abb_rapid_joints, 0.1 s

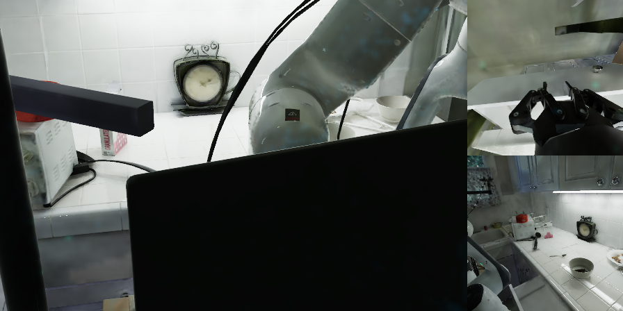R joints -103 36 26 -145 -11 182 -64, 182 -417 -55, 25 -3 -97, 11 99 0, 45. Camera -701 209 648, 89 -17 -43, -19 -98 0
MoveAbsJ [-103.1,35.8,25.7,-144.7,-11.0,182.1,-64.2], vmax, fine, tool0;
g_MoveTo 45.0;

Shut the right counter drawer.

MoveAbsJ [-104.5,44.9,25.2,-139.7,-14.8,183.7,-69.9], vmax, fine, tool0;
g_MoveTo 45.5;
